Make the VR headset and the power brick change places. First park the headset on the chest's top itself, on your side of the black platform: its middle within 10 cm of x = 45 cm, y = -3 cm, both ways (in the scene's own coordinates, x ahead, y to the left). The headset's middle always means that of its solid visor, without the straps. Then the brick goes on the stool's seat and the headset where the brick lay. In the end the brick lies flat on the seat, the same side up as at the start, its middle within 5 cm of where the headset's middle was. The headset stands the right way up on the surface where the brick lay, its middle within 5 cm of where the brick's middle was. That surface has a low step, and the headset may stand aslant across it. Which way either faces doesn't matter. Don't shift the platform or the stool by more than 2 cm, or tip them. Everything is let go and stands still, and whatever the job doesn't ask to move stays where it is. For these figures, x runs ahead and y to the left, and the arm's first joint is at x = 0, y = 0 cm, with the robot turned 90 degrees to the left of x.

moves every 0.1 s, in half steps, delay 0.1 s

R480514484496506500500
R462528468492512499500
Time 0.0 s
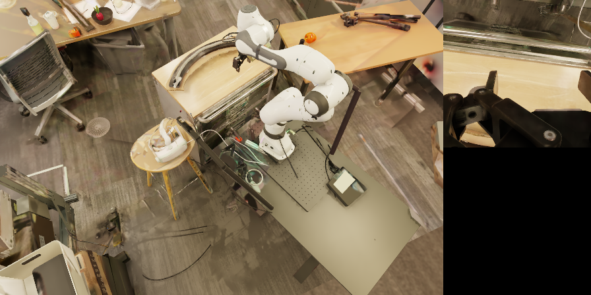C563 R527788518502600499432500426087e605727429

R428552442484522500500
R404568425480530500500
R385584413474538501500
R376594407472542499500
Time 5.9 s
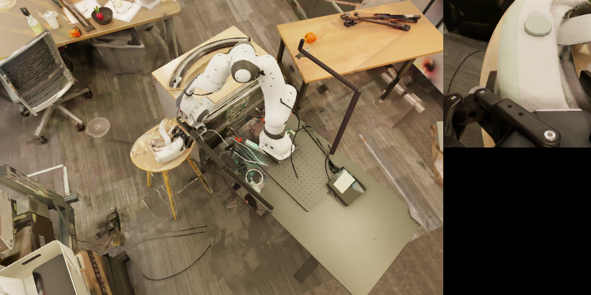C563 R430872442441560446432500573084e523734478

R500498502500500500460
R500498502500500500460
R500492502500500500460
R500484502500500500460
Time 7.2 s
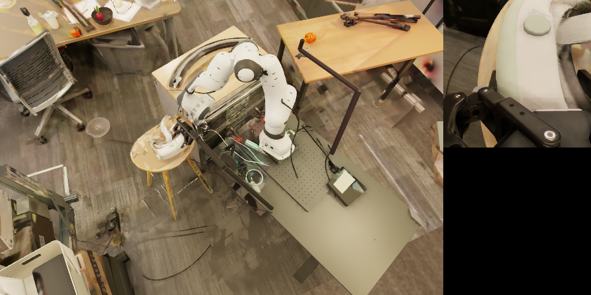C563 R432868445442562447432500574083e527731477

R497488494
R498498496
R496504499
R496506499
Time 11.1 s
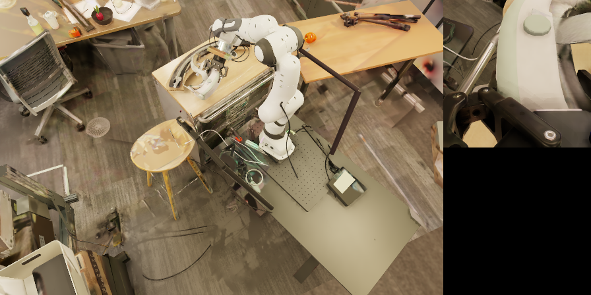C563 R487828532464562430410496542083e559720490

R583522599492486497490
R571530586492486497490
R564534577492488497490
R550542562492490499490
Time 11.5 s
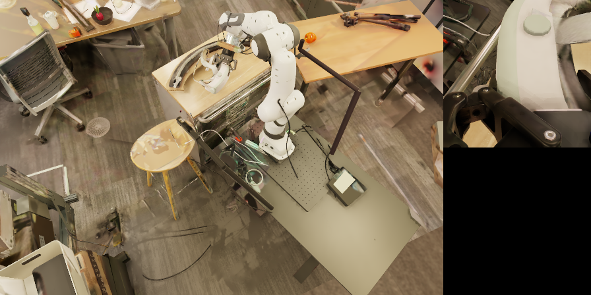C563 R500832546470562428407499538083e558725500

R541546551494490499490
R527548537494492499490
R517546526494494499490
R508536515494494501490
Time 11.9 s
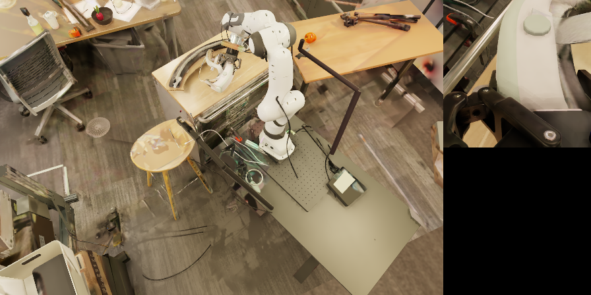C563 R506841552472562426406500535082e556731508

R505530507496496500490
R502516504
R502506504
R500502504
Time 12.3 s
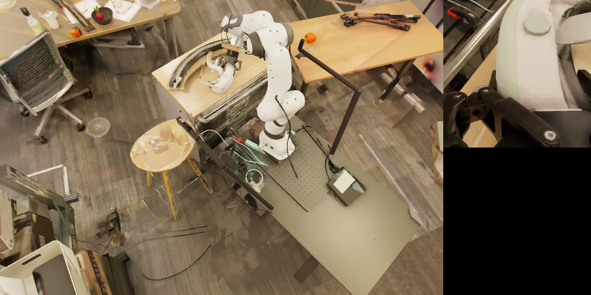C563 R506844553473561425406500534082e555733511

R500502502
R502502502
R502502502
R502502502498498500514
R500502502498498500505
R500502502498500500505
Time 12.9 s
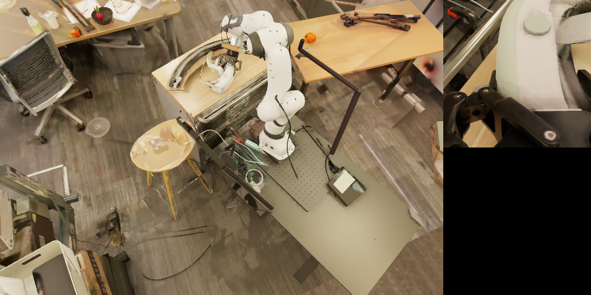C563 R506844553473560425406500534087e555733511

hold
R500506498
R498506496
R498504496
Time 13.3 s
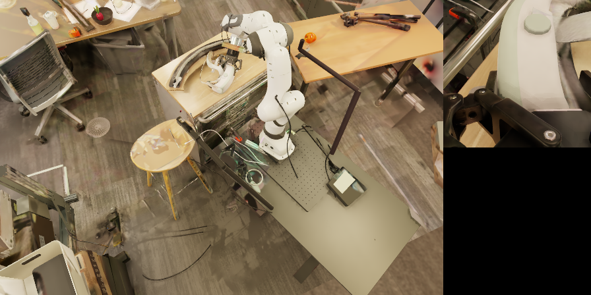C563 R507844554473560424406500533087e554734512

R498502498
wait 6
R504482520
R513462539
R522422562
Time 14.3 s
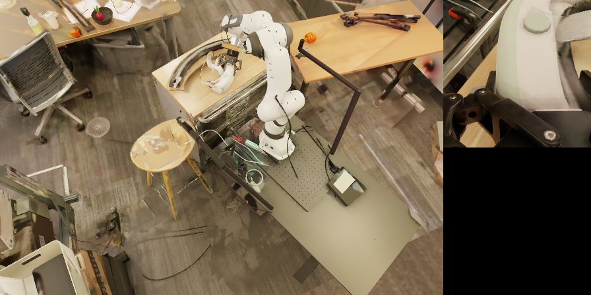C563 R507843555473560425406500534087e555734512

R527390575
R525360555500498496500
R522344528501498494500
R511352456504492487500
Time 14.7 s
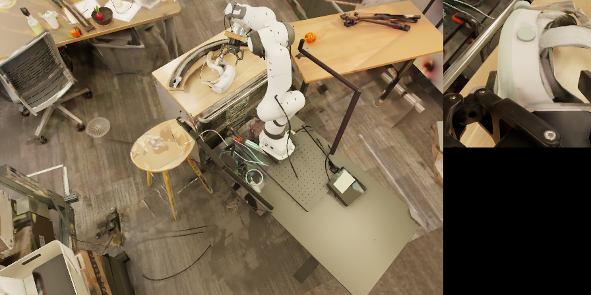C563 R509826563471559425406497534087e557732510

R503366397510488483500
R497390345513486478500
R495408309515484478500
R498428287515484478500
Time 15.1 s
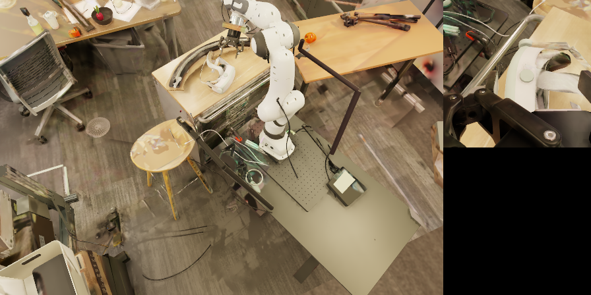C563 R507806550480563425404502527087e561724497

R501444282519486477500
R508460283524488479500
R514470287528488478500
R522478290530486478500
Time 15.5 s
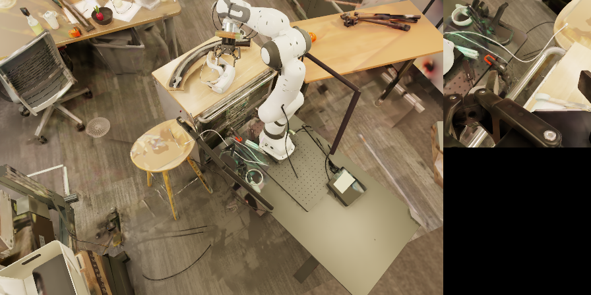C563 R504796519493568427402508517087e569715473

R529484291534484478500
R535494296537484477500
R542502299541482477500
R550510304543482477500
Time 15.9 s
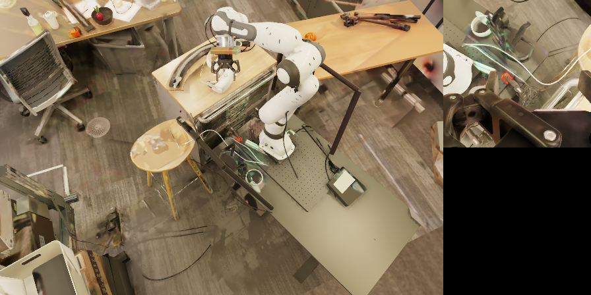C563 R505791487508575434402517507087e582716451

R557516308545480476500
R563520311546480478500
R570524312546480478500
R578530317546478478500
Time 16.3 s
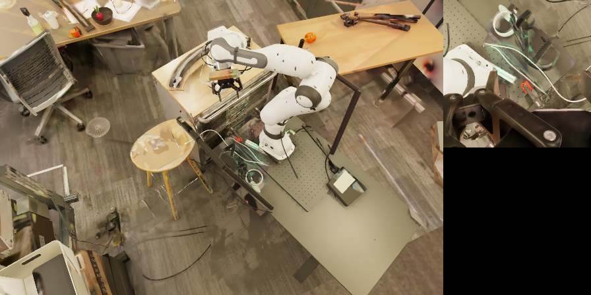C563 R512791458526584452404527496087e597723434

R583538323546476478500
R594548333544476480500
R601556342544474480500
R613566357542474481500
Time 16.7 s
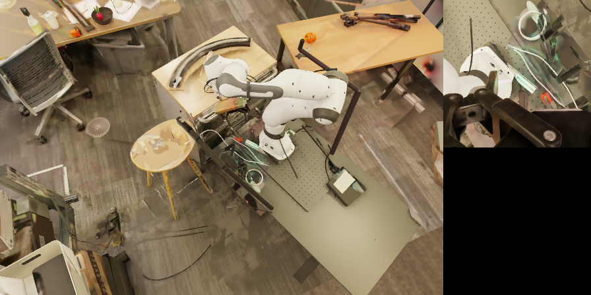C563 R524796429541587474409539486087e611732426

R619572368540472479500
R629582383536472479500
R634590395534472480500
R640598412530474482500
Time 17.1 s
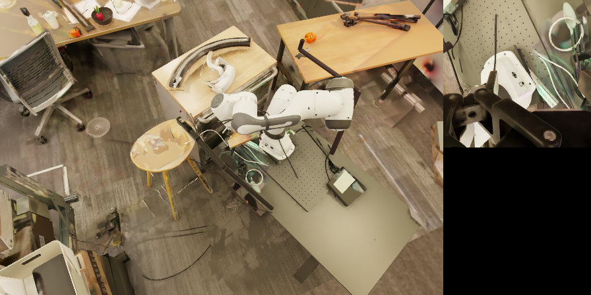C563 R543806408554584496417552478087e622741425

R646602424528474482500
R649606435526474483500
R650608441524474485500
R650608443524474485500
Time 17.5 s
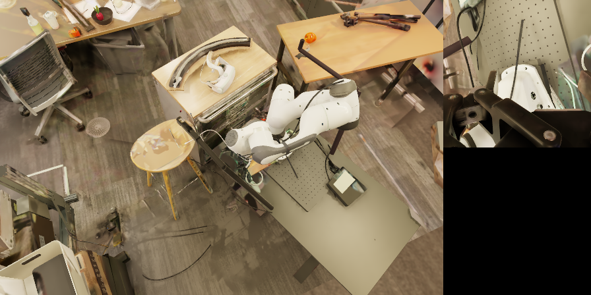C563 R566821394561578514428562470087e630746429

R650608445524474485500
R650606445527476487500
R648602441527476487500
R649598437527476487500
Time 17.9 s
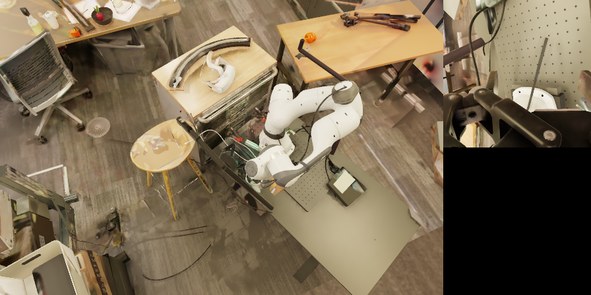C563 R590837386564570531438571467087e635751431

R651596435525476487500
R653594433524476485500
R653594431524478485500
R653596433525478487500
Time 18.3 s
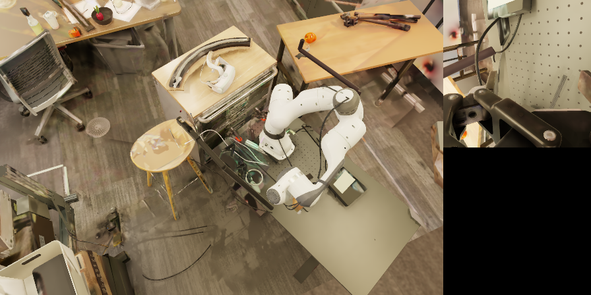C563 R615851377564561546448579466087e637757428

R651598437525480489500
R643602452523482491500
R635608465519482494500
R605602487516488498500
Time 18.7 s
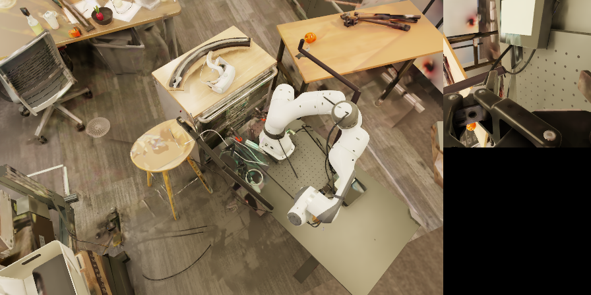C563 R639863371563551558459586470087e638763422

R583594502512492501500
R545566503508496503500
R520542498
R503522490
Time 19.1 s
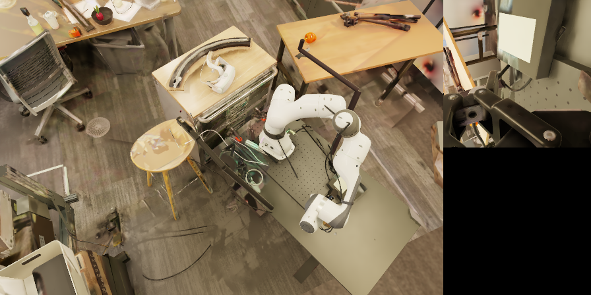C563 R650873373561548563461587471087e639770420

R500512486
R501510488
R501510490
R500510496
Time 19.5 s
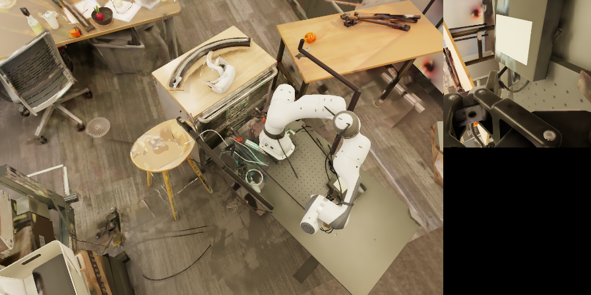C563 R650874371561548563460587472087e639771419

R500510500
R500506502
R502504502
hold
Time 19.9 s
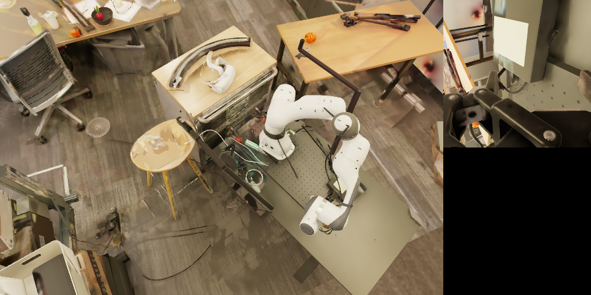C563 R650875371561548563459587473087e639772418

hold
hold
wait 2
R516510514498502500500
R531520526498504500500
